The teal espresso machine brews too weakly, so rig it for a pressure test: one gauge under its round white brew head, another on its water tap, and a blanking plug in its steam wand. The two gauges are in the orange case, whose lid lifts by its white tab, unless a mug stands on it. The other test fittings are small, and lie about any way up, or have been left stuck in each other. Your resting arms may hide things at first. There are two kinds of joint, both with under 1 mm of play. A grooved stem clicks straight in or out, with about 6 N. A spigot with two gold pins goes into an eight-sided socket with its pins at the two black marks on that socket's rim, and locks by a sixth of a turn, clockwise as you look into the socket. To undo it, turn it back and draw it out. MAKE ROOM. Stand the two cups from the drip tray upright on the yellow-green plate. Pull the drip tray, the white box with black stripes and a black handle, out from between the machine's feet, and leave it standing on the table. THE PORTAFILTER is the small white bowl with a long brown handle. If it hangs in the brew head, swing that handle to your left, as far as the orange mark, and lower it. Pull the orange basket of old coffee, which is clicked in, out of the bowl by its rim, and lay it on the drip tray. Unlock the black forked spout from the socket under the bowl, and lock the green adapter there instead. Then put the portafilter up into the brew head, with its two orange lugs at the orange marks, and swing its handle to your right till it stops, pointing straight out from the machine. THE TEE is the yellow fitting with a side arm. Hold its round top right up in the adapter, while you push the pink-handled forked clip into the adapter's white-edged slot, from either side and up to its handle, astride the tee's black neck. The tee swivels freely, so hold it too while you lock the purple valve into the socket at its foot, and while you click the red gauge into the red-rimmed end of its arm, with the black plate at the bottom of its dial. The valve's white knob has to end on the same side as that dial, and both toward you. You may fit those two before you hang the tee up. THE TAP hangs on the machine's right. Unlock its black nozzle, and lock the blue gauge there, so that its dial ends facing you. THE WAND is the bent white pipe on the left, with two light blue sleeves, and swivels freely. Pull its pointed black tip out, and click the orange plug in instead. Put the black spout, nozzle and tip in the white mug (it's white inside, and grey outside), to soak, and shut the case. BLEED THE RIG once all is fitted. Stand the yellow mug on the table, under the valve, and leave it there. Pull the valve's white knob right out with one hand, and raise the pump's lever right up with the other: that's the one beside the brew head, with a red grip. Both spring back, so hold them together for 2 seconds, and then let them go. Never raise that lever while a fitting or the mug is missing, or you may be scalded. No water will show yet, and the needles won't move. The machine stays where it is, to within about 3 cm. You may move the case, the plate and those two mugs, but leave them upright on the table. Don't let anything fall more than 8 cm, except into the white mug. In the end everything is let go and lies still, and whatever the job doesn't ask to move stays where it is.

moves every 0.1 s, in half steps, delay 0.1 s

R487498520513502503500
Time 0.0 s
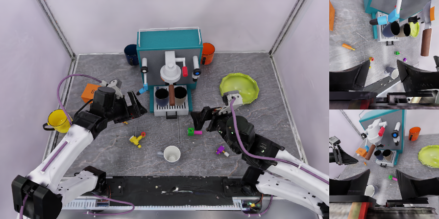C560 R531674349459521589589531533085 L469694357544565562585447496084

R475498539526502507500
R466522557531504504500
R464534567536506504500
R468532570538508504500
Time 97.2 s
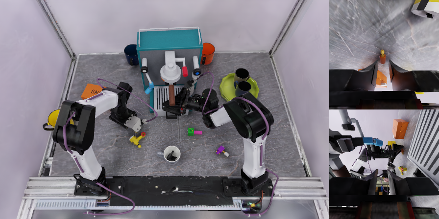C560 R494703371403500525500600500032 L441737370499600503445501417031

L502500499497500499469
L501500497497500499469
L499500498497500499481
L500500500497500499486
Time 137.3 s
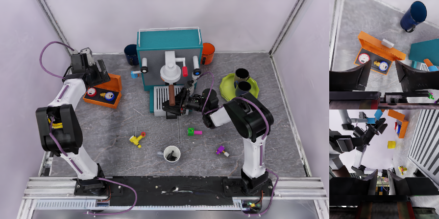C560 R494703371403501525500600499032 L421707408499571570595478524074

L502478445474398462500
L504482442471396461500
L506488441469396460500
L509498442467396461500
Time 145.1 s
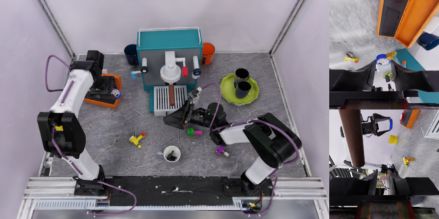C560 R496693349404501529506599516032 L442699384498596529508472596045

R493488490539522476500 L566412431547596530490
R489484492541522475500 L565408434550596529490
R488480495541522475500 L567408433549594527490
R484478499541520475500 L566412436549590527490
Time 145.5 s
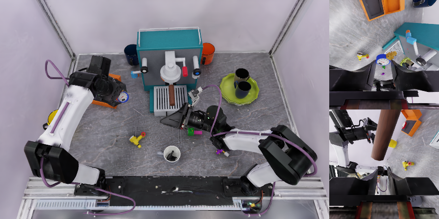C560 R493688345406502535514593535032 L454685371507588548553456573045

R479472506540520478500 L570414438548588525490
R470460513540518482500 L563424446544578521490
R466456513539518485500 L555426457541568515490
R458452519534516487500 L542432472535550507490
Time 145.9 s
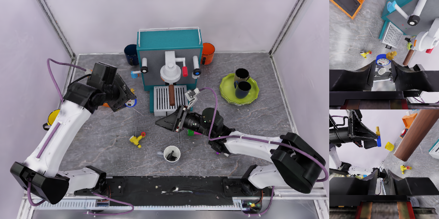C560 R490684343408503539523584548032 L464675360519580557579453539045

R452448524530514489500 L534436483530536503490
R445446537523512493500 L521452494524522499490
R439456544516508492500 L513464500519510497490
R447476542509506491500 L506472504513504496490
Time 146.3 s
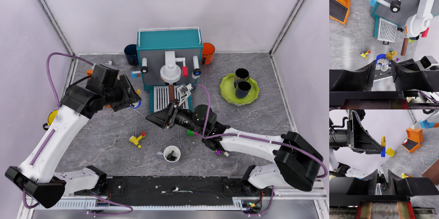C560 R481673345410497543527574561032 L469669355529575560587454516045

R457484535505506493500 L505472506513502496490
R475492521503504496500 L504472507513502496490
R486498512 L504472507515502495490
R493504508 L504474507513502496490
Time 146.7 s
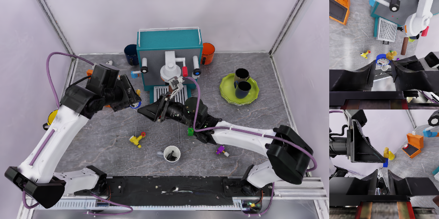C560 R475669349410497544529572563032 L469669355529575560588454515045

R495504507 L504478509513502494490
R495504507 L504486509507500496490
R495504507 L504494509
R495502507 L503500505
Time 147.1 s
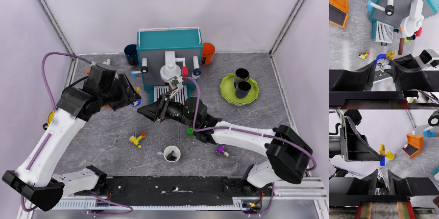C560 R475670349410498544529572563032 L470665355532571563587451511045

R496500504 L502502504
R498496501 L502504504
L501506502
L501506502
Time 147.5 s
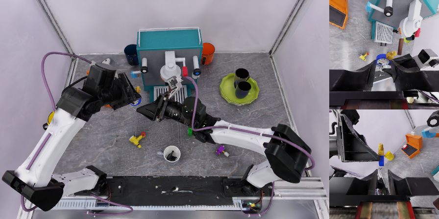C560 R474670350411498545530572563032 L470665356532570564586451511045

L501504502
hold
hold
hold
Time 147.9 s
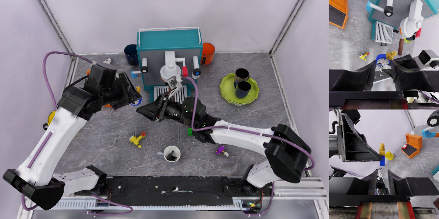C560 R474670350411499545531572563032 L470665356532571563587451511045

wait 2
R491496504
R480494510
R473496513
R470504515
R473512513
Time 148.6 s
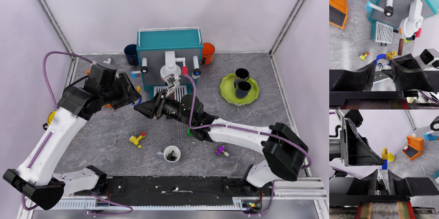C560 R471668351411497545529572563032 L470665356532571563587451511045

R476510514
R485508510
R492506506
R496508502
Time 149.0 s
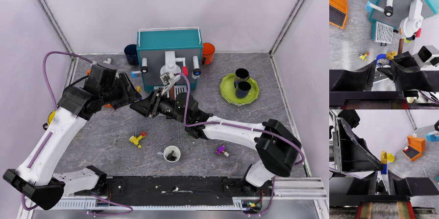C560 R468669353411498545530572563032 L470665356532571563587451511045

R498508501
R498508501
R498508501
R498506501
R498506501
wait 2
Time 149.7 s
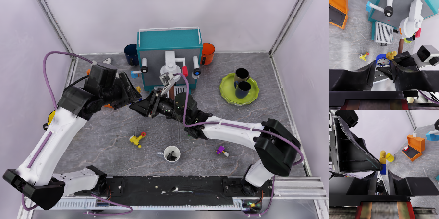C560 R468669353411498545530572563032 L470665356531571563587451511045

hold
hold
R500500500501498502468
R500500500501498502468
R500500500501498502479
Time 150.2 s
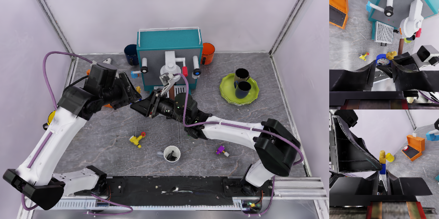C560 R468670353411499545531572563018 L470665356531571563587451511045

R501496497501498502486
R500498500501498502486
R500498500501498502486
R499498498
R501496497
R501496497
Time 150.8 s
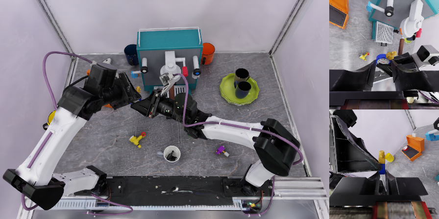C560 R468670353411499545531572563015 L470665356531571563587452512045

hold
R501496497
R500498496
R500496496
R500498496
R500496496
R500498496
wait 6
L500500500502500499516
L500500500502500499516
L500500500502500499515
R503502505
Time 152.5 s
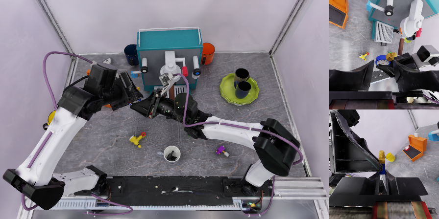C560 R467669352410497543528571564015 L470665356531571563587451512058

R504506509496506497490
R503508510496508497490
R503506510496506497490 L500504500
R504506507496506497490 L500506500
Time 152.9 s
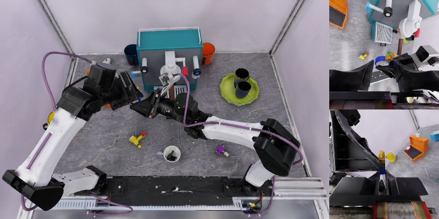C560 R467669352409496542527571565015 L470665356532570564586451511060

R504508507496506497490 L500508500
R503508505496504497490 L497510499
R502506504 L497508499
R501504502 L500506500
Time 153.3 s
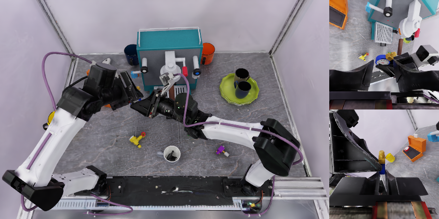C560 R468669353410497544529571564015 L470665356532570564586450511060

L500500500
hold
hold
hold
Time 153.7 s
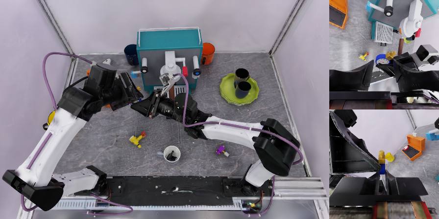C560 R468670353411498545530572563015 L470665356532570564586451511060

R500496500
R500496500
R499496498
R499496498
R499496498
R500496500
R499496498
R499496498
R499496498
hold
R500496500
R500496500
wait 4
L489486483499500503500
L479472463498500505500
R501502502503502496490 L484450468513510509500
R502508504504504494490 L488430477531520513500
R531508509512512483490 L507444505556538523500
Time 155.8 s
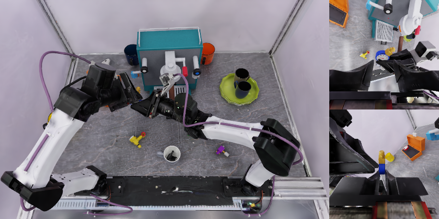C560 R468670353410498545530572563015 L470662353532570564587452509060

R561510514521520471490 L521462530575554534500
R593504516530530462490 L535486547585564540500
R614502517537534457490 L542504553585568545500
R623508523536534455490 L547502555588570546500
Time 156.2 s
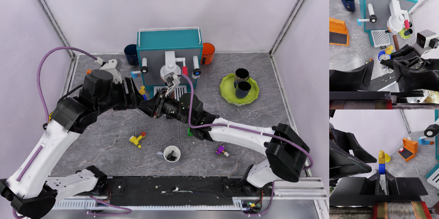C560 R475667352413500550539563567015 L472660353541556572591467474060

R626518529533534454490 L555494551589574543500
R614524530527526464490 L554498545590576542500
R600532530521518471490 L556496541590578542500
R589552540514512475490 L555494539594578540500
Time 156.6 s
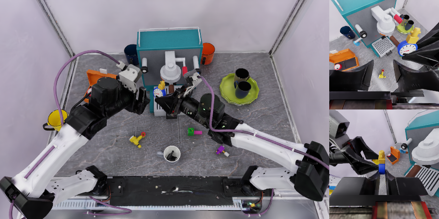C560 R493661355422499562555545570015 L478667359555542572579501439060

R580564543509506478490 L553490538593576538500
R572570545506502481490 L550496538590574538500
R567564545508502485490 L549506536587574539500
R554556540515506486490 L543516532575564534500
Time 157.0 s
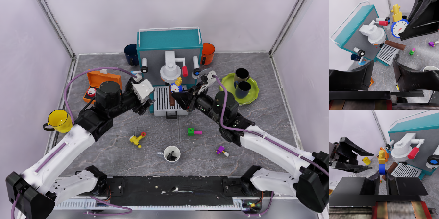C560 R507668364428502569564538566015 L484670364572530563551540423060

R544548538521510485490 L536520527564556530500
R533550535527512482490 L525516519547542521500
R532554538530516479490 L517510516534532514500
R532566542529520477490 L509508509520518508500
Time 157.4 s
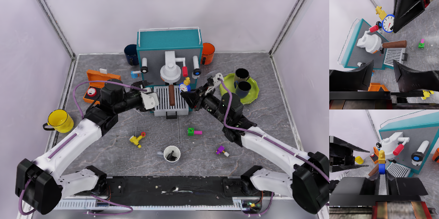C560 R514674369431501573570529566015 L489675369581527551524564427060

R536568545528524475490 L502506504511510504500
R537566546527524478490 L500504500504506500500
R539564547526524480490 L500504500504504498500
R538562548522520482490 L500504500
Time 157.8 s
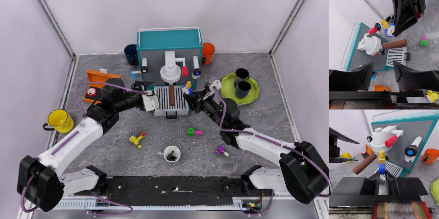C560 R518685373437500578577515562015 L489675370583527549519568430060

R537560546519516484490 L498504501
R533554544516514487490 L497506499
R531550540513510489490 L497508499
R523546533509506491490 L497506499
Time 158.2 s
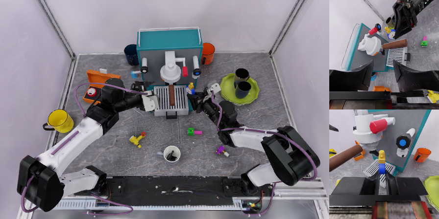C560 R522694380443499582582506557015 L489675370583526549519569430060

R521542530505504493490
R518538527506500495490
R515538526504498496490
R513538530504498494490
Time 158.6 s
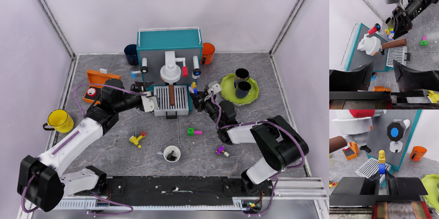C560 R525699385446499584584503554015 L489676370584525548519569430060

R510534533502498495490
R506524544504498496490
R504516554504498496490
R503512555504500496490
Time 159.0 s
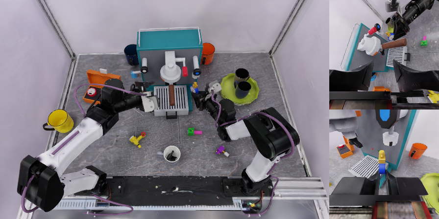C560 R528706390447501584584503553015 L489676370584525548519569430060

R501508551504500496490
R498510532
R500512518
R501516506
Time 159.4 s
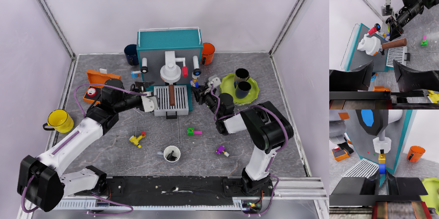C560 R528705397447499585585502553015 L489676370584525548519569430060

R500514504
R500514504
R500514504
R500512504
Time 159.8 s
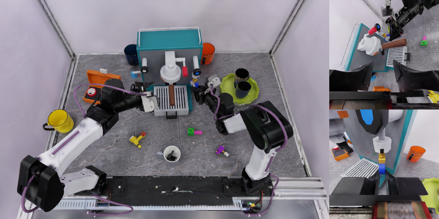C560 R528705397447500585585501553015 L489676370584525548519569430060

R499506503
hold
R500496500
hold
